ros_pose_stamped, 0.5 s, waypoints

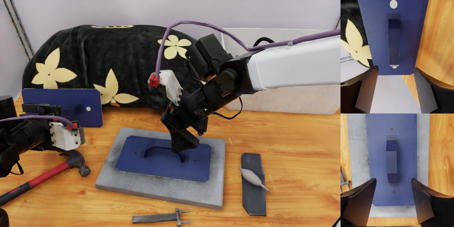R 262 -18 103, 10 67 -73, 99 -16 -1, 65. L 336 331 86, 89 -17 -41, -42 -1 -91, 66. Camera -155 -23 549, 75 4 -67, 3 -100 -2
right_pose: {position: {x: 0.2619, y: -0.0183, z: 0.1028}, orientation: {x: -0.710, y: -0.602, z: -0.275, w: 0.239}}
right_gripper: {position: 0.0647}
left_pose: {position: {x: 0.3363, y: 0.3314, z: 0.0859}, orientation: {x: -0.562, y: 0.625, z: -0.432, w: 0.326}}
left_gripper: {position: 0.0657}

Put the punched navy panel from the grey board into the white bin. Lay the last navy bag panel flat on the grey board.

right_pose: {position: {x: 0.2638, y: -0.0032, z: 0.0892}, orientation: {x: -0.698, y: -0.611, z: -0.276, w: 0.252}}
right_gripper: {position: 0.0658}
left_pose: {position: {x: 0.3494, y: 0.3309, z: 0.0890}, orientation: {x: -0.555, y: 0.616, z: -0.445, w: 0.338}}
left_gripper: {position: 0.0665}
